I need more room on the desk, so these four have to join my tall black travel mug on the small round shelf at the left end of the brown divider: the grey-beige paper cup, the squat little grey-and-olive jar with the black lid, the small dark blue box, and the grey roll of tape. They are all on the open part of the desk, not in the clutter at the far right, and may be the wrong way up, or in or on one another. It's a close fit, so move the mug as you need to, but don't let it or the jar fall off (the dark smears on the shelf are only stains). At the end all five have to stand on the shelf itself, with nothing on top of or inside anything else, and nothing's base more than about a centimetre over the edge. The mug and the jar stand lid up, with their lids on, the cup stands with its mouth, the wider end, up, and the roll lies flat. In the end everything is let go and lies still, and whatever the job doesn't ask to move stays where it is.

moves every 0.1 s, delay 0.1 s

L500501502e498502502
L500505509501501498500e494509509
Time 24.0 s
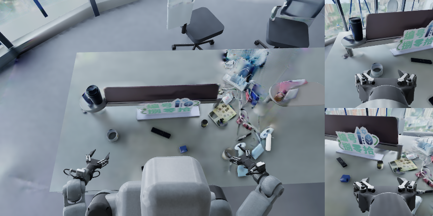C564 R612798320468559574592500540090e580776195 L413795314519557580597499478089e419755171

L499510520502503497500e488519519
L498514530502505496500e482527530
L497516539503506495500e477530540
L496517548503506495500e473531548
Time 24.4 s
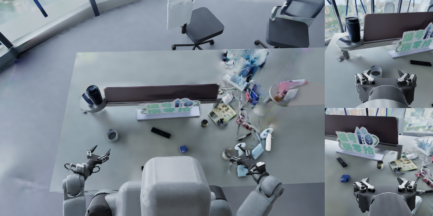C564 R612798320468559574592500540090e580776195 L413799326527553580596495471089e413763182

L494517554502507496500e470529557
L491514559502508497500e468525564
L485510562501508498500e467518569
L479505563500507500500e467510571
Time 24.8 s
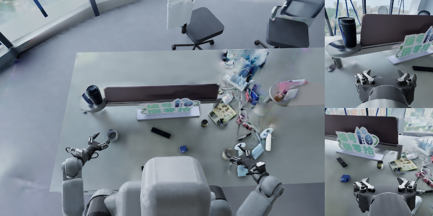C564 R612798320468559574592500540090e580776195 L410804349539549578591491460089e400772205

L471499562500506502500e468501570
L465493559500505503500e469492566
L458488553500503504500e471485560
L453484546499501505500e474480552
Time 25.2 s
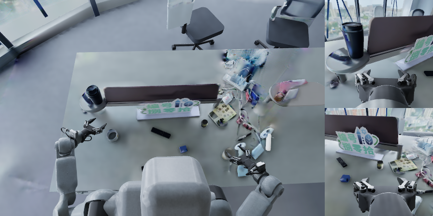C564 R612798320468559574592500540090e580776195 L398801372543551575588495452089e388770231

L451481538499499505500e477477544
L452478530499498504500e481477536
L458481522499498503500e485479527
L467485515499498502500e489483519
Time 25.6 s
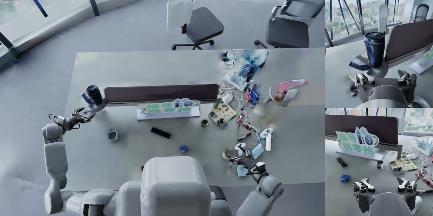C564 R612798320468559574592500540090e580776195 L379793385539554575589499454089e380763246

L480492508e494490510
L492497503e498496504
L498500500
hold
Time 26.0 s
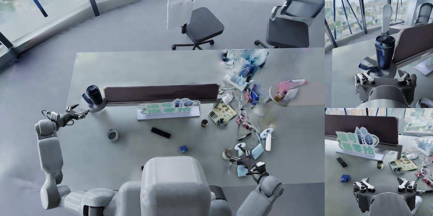C564 R612798320468559574592500540090e580776195 L374790387538555575589500455089e378760251

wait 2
L506503513502500500500
L514505526504500499500
L517506526503500497500
L515505526503500498500
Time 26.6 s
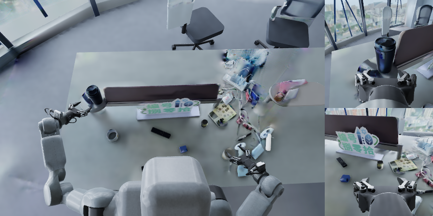C564 R612798320468559574592500540090e580776195 L379792394539552576589500454089e381762256

L514504531504499498500
L516504527503500498500
L513504522502500498500
L509502521
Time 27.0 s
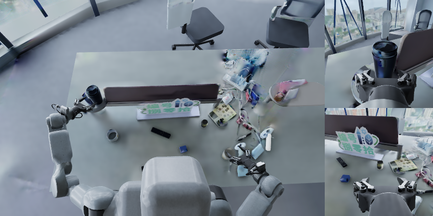C564 R612798320468559574592500540090e580776195 L383793404540547579589500455089e385764264

L509503517501500499500
L507502514502500499500
L505502512
L506502511
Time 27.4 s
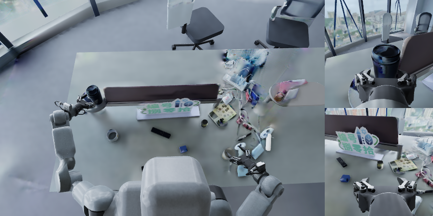C564 R612798320468559574592500540090e580776195 L386794410540545579589500455089e387764269

L505500509
L504500508501500500500
L504501507
L503501505
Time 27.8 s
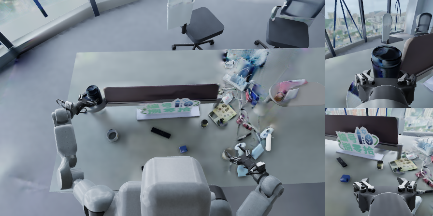C564 R612798320468559574592500540090e580776195 L388794413540545580589500455089e389764271

L502500503501500499468
L501500501501499499468
L501501501500499500477
L501501500500500500480
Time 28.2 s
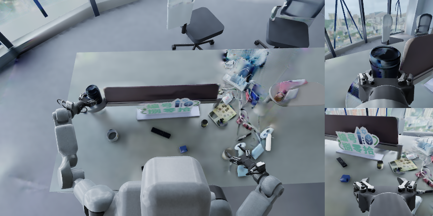C564 R612798320468559574592500540090e580776195 L388794414540544580589500455078e389764272

L501501500500500500480
L501501500500500500480
L501497500
L501494500
L501494500
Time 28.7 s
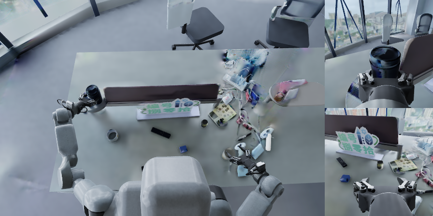C564 R612798320468559574592500540090e580776195 L388794413540545580589500455078e389764272

L500494501
L499495501
L499495501
L499495501
L499495501
L499495501
L499496501
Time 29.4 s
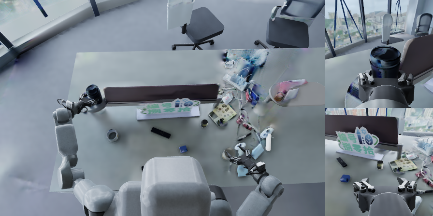C564 R612798320468559574592500540090e580776195 L388794413540545580589500455078e389764272

L499497501
L500498500
hold
hold
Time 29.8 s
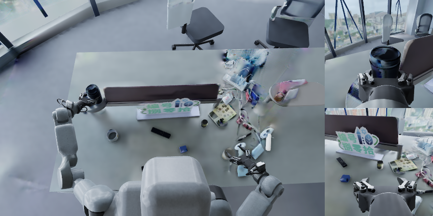C564 R612798320468559574592500540090e580776195 L388792414540544580589501455078e389764272

hold
hold
L498501513
L497501527
L499500532
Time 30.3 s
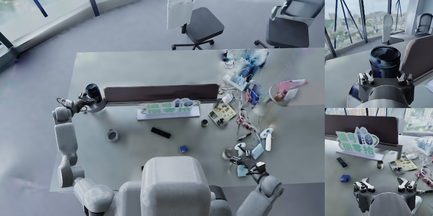C564 R612798320468559574592500540090e580776195 L387792419540544580589501455078e390762277

L499502529
L498503523
L499502519
L500505512
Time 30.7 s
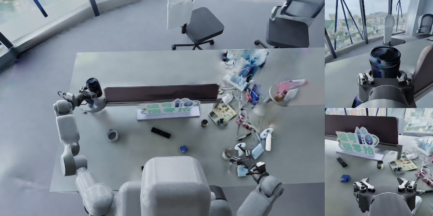C564 R612798320468559574592500540090e580776195 L386793428540544581589501455078e393756288

L501508507
L502507503499500500514
L503503502499500500511
L502502501499500500509
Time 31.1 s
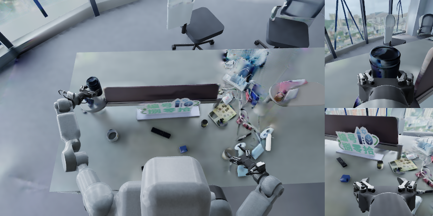C564 R612798320468559574592500540090e580776195 L386793430540544581590501455086e395754291

L502504500
L502506499
L502506499
L502505499
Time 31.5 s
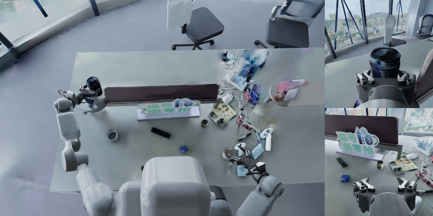C564 R612798320468559574592500540090e580776195 L386794430540544581590500455088e394754291

L497499493
L494494486
L487487477
L485483472
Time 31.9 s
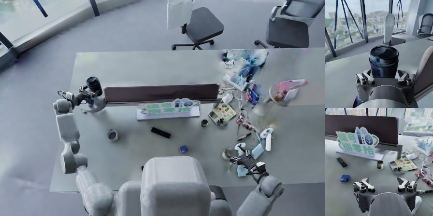C564 R612798320468559574592500540090e580776195 L384792425540545580590500456088e392756286

L488486478
L486480473501501500496
L484472464
L476463460501500501487
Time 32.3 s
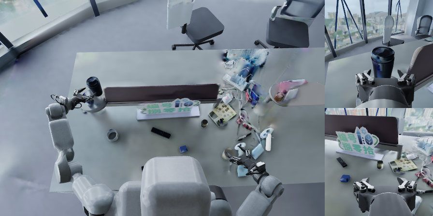C564 R612798320468559574592500540090e580776195 L378784413540545580589499455085e385757275

L482459463501500501489
L483459464501500501482
L483459463501501501488
L490475478500501501492
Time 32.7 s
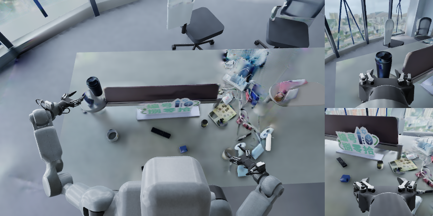C564 R612798320468559574592500540090e580776195 L370768398540544580589500455066e378755263

L497492493
L503502499
hold
hold
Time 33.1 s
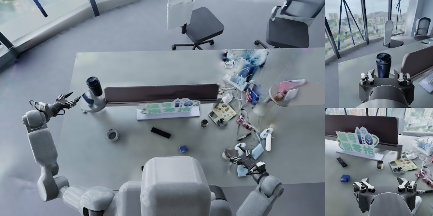C564 R612798320468559574592500540090e580776195 L369766396540545580589500455064e376754259

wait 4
L506506501e501502499
L524526502497503503500e504507499
L551553502495508506500e508512499
L579575499493513509500e512518498
L603591489492516509500e516522496
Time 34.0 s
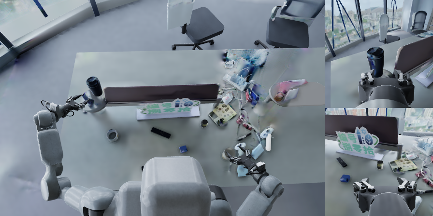C564 R612798320468559574592500540090e580776195 L387785397544553573584504447064e379758259

L625596475494520509500e519526494
L580559479496513505500e512516495
L590555468497514503500e513516494
L619564452499519503500e517520491
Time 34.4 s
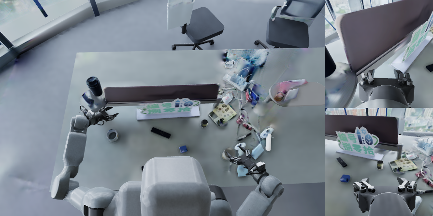C564 R612798320468559574592500540090e580776195 L425813390551561560572508431064e385767257

L602554454497517500500e516518493
L598541446498515499500e514515492
L616535431502517498500e517517489
L599528436499516496500e516515490
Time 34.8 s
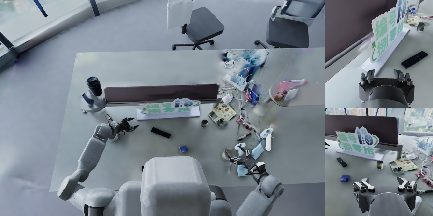C564 R612798320468559574592500540090e580776195 L475835366566561543551505414064e391773254

L586515436499514495500e514513491
L591505431502513494500e514512490
L610501408500516490500e519516487
L577494428500512492500e513511489
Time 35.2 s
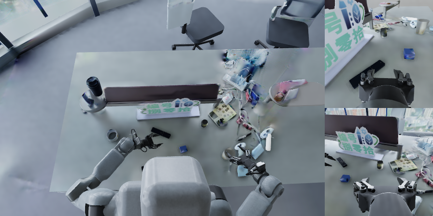C564 R612798320468559574592500540090e580776195 L513839336579554528533501406064e398779250

L541493460501507495500e507505494
L515496486501502498500e502502498
hold
hold
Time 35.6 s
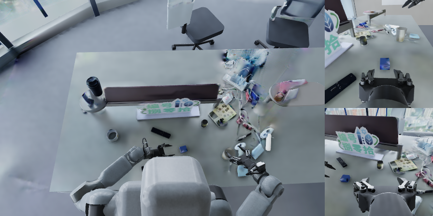C564 R612798320468559574592500540090e580776195 L524837326583550524528500404064e402781248

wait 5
L513507503500500499500
L527512505501500498500
L529512504
L525513506500500498500
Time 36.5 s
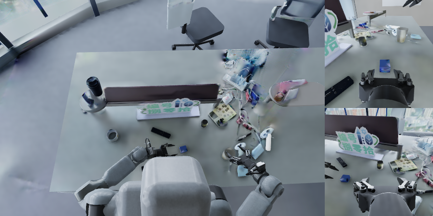C564 R612798320468559574592500540090e580776195 L532841327584549525528500404064e407784250

L526514509501500498500
L524513508
L519511506500500499500
L513508506
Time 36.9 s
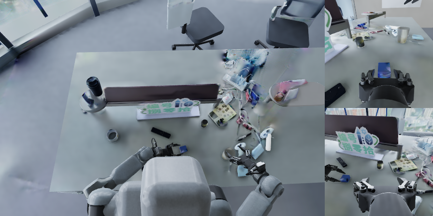C564 R612798320468559574592500540090e580776195 L541845330585547525528500404064e415787253

L511506505
L506503503501500499462
L503500502501500499462
L500501501500500500473
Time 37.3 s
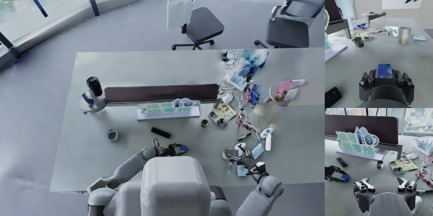C564 R612798320468559574592500540090e580776195 L543847331585546525528500404036e418788254

L500501500500500500490
L500501500500500500492
L500501501500500500492
L500501501500500500492
L500493500
L500485500
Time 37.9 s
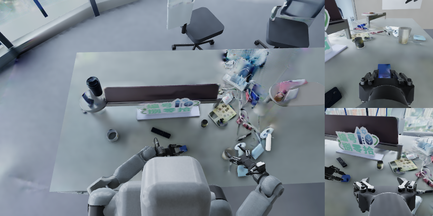C564 R612798320468559574592500540090e580776195 L543847331585546525528500404035e417788254

L500472500
L501464500
L502455501
L502449501
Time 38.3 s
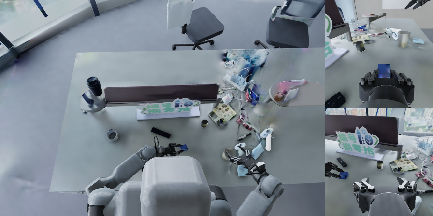C564 R612798320468559574592500540090e580776195 L543835330585547525529499404035e415787254

L502445502
L502446501
L502466501
L501485500
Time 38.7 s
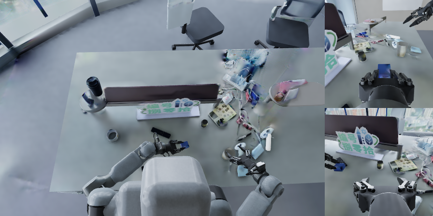C564 R612798320468559574592500540090e580776195 L544818331585546525529500404035e413786255

L500498499
L500498499
L500498499
L500498499
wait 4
L487497507500498500490
L473495513500495500490
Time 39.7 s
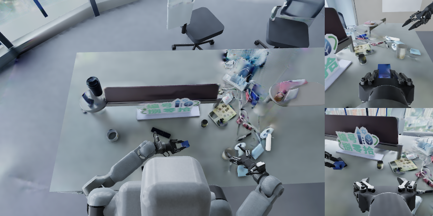C564 R612798320468559574592500540090e580776195 L542817331585546526529500404035e411785255

L466496516500494500490
L478497510500496500490
L478496511501496500490
L473495512500495500490
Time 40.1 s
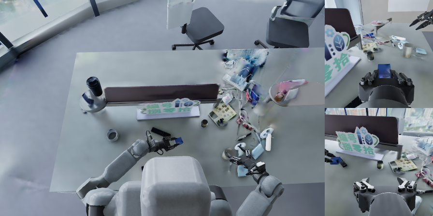C564 R612798320468559574592500540090e580776195 L531815336583546531535500406035e405783252

L466496516500494500490
L478496511500496500490e485491498
L478496511501496500490e485490499
L473494514501495500490
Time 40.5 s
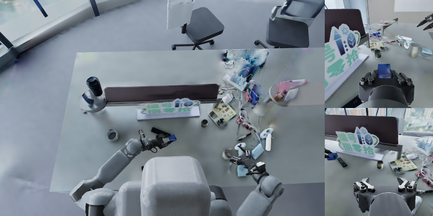C564 R612798320468559574592500540090e580776195 L520813341581546537541499409035e399780250

L466495517501493500490
L478497511500496500490
L478497510500496500490
L472496514500495500490
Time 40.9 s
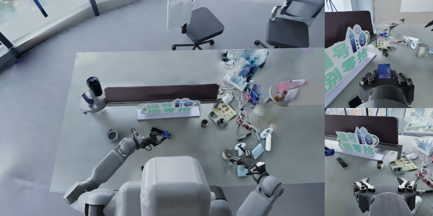C564 R612798320468559574592500540090e580776195 L509812346578545542548500412035e394776248

L466496517500494501490e483487496
L478497511500496500490e487489499
L477496512501496500490
L472495515501494500490
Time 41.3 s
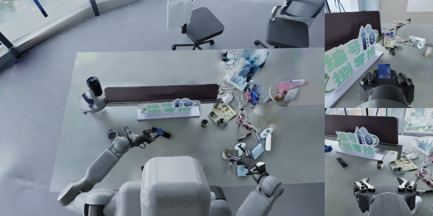C564 R612798320468559574592500540090e580776195 L498810351576546547553499415035e389772246

L465496517501493501490
L478498510500496500490
L477498511500496500490
L471498514500495500490e488488498
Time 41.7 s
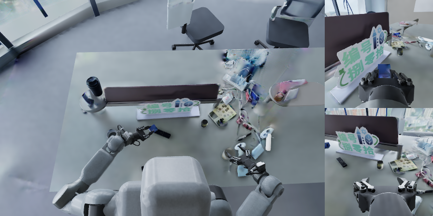C564 R612798320468559574592500540090e580776195 L488808356572545553559500419035e385769244

L464498517500494501490e486486498
L475498512500495501490
L476497513501495500490
L472498513500495500490
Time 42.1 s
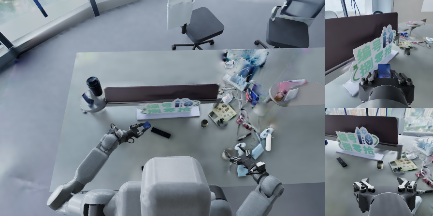C564 R612798320468559574592500540090e580776195 L477807361568545557565500424035e382765243

L464499517500494500490
L475499511500496500490
L475501511500495501490
L471499513500495500490
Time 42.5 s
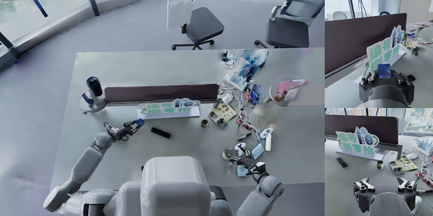C564 R612798320468559574592500540090e580776195 L466806366564546562569500428035e379763242

L464499517500494500490
L475500511500495500490
L476500510500495500490e494492500
L471499513500495500490e493491501
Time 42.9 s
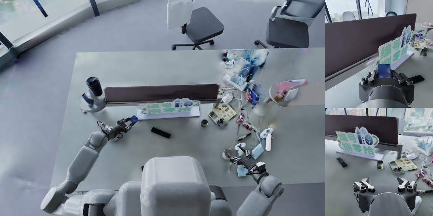C564 R612798320468559574592500540090e580776195 L455805371560545566574499433035e378760241

L463499517500494501490
L475498513500495500490
L475498513500495501490
L470498515500495500490
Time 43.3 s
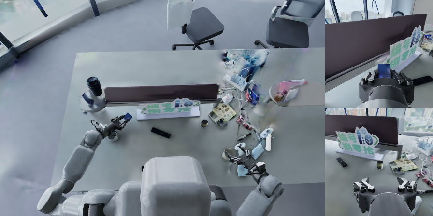C564 R612798320468559574592500540090e580776195 L444804376555546570579500438035e376758241

L463497518500494500490
L474499512500495501490
L475498512501495501490
L470499515500494500490
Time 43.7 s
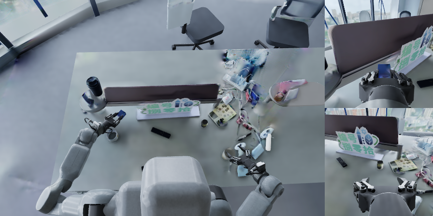C564 R612798320468559574592500540090e580776195 L433803381550546573583500444035e375757242

L463498518500493500490
L474498512500496500490
L474499511500496500490
L470499515500495500490
